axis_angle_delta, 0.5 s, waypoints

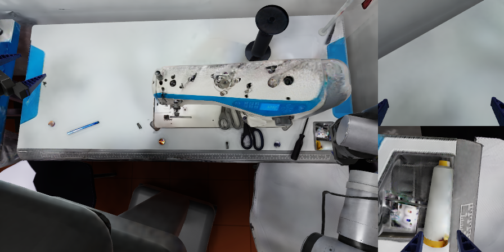R 371 -513 53, 10 -24 -97, -94 -34 -2, 35. L 346 416 220, 77 -30 -57, -37 -93 0, 103. Camera 208 -150 843, 13 12 -98, 26 -96 -8

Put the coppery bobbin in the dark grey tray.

right position: -3.0 6.0 0.7; rotation: -0.04 -0.11 0.99 30.9; gripper: 3.4
